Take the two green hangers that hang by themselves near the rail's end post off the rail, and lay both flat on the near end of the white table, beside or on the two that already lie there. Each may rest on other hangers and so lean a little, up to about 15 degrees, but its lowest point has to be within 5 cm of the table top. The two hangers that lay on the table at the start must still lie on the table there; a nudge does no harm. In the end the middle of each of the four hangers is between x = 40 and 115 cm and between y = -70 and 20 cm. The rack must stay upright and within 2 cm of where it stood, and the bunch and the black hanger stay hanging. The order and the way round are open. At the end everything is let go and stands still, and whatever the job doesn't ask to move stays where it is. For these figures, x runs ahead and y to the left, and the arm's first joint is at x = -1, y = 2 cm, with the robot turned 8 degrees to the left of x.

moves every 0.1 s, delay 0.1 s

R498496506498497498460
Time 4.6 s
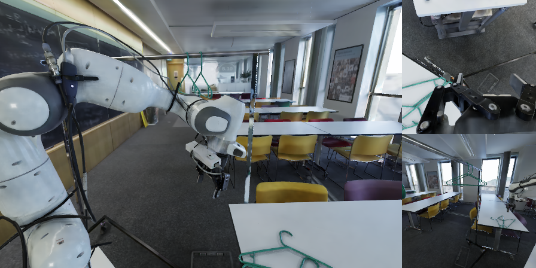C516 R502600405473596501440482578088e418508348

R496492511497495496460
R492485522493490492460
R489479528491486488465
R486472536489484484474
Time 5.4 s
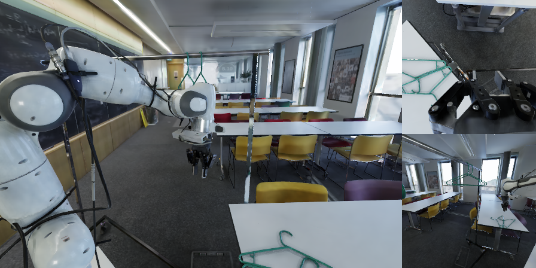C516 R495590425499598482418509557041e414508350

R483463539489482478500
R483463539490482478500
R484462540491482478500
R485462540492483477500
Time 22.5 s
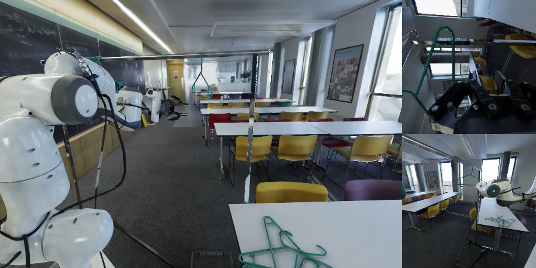C516 R481534497595511528490599495040e413509360

R476473530506496489500
R485485520505498492500
R490493513504498495500
R493498509503498497500
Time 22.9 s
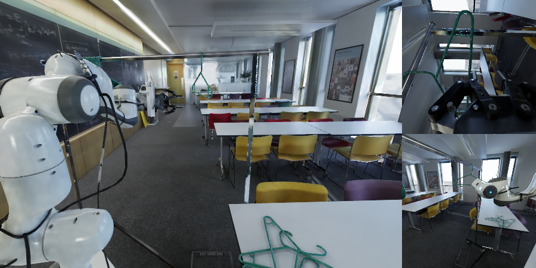C516 R477527503595503530498600498040e411510364

R494500507503498498500
R494500506502498498500
R494501506502498498500
R494502506
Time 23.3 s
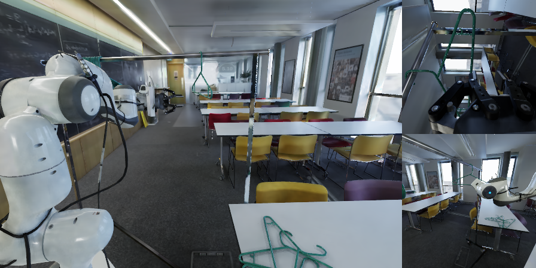C516 R476527504595502531499600499040e411510364

R496502504
R498502502
hold
hold
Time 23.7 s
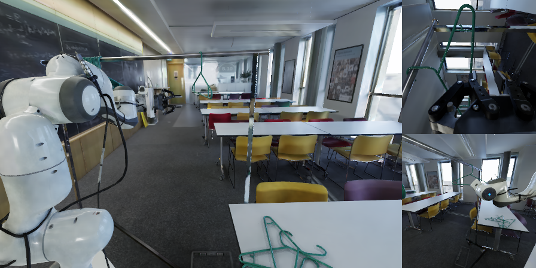C516 R475527505595500532500600500040e411510365

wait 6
R513495504501500500500
R527490509
R538486514502500501500
R533489516
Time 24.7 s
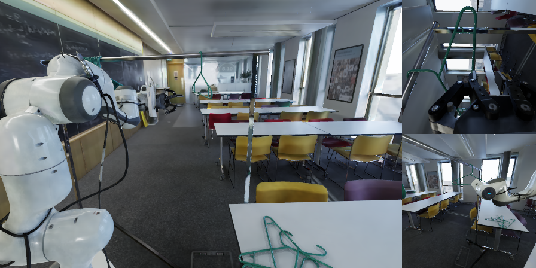C516 R479526505595500531500600501040e411510366

R536491520
R538494523
R543494525500498501500
R536495522
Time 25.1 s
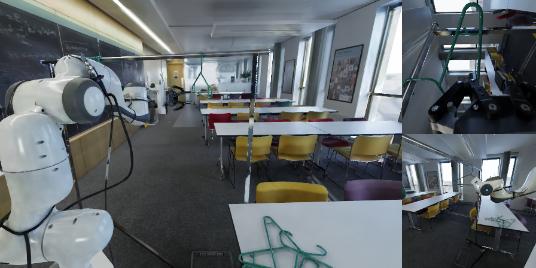C516 R489523508595500530499600503040e413511369

R538497522
R539498523
R532499521
R528500519
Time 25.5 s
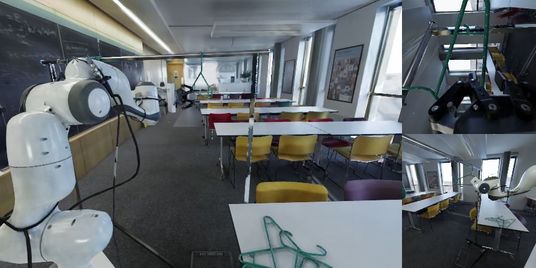C516 R500522511595499531499600504040e414513375

R522501517
R515502514498498501460
R510502511498499502460
R506502509498499502462
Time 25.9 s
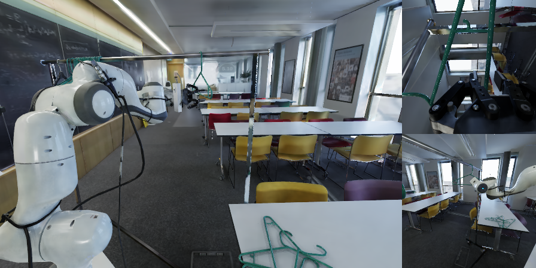C516 R506521514595498531501600504033e415515379

R504502508498498502473
R504502506498498502482
R504502506498498503491
R504502505498499502492
